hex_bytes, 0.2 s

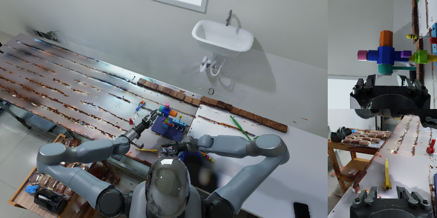R 10 1184 494, -84 54 10, 11 0 99, 40. L -27 1035 679, 64 -2 77, 3 100 0, 49. Camera 1229, 1 83 56, 100 -2 0

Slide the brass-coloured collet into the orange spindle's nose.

7D18158617F88007FE9D080080080080080080084F
